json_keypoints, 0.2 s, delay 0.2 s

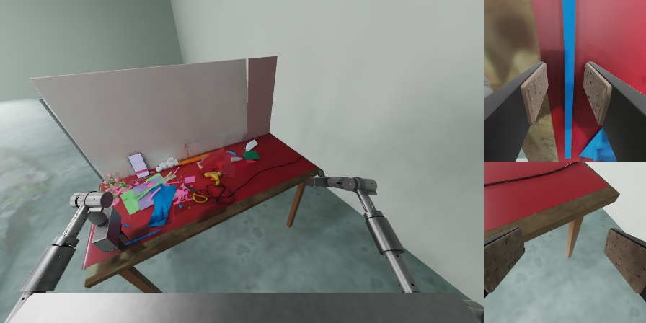R 730 -398 89, 73 1 -68, 1 -100 0, 78. L 417 529 28, 0 0 -100, 91 42 0, 34. Base. Camera 80 -1 754, 78 1 -63, 0 -100 -1
{"right": {"points": [642.1, -399.1, 170.5, 729.6, -349.2, 88.9, 730.8, -447.2, 89.1]}, "left": {"points": [417.2, 529.1, 147.6, 441.8, 540.2, 27.6, 393.1, 517.5, 27.5]}, "base": [0.0, 0.0, 0.000]}

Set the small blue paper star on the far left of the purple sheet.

{"right": {"points": [642.1, -399.0, 170.5, 729.7, -349.2, 88.9, 730.8, -447.2, 89.1]}, "left": {"points": [420.5, 527.3, 185.4, 446.0, 538.4, 65.7, 397.3, 516.1, 65.2]}}
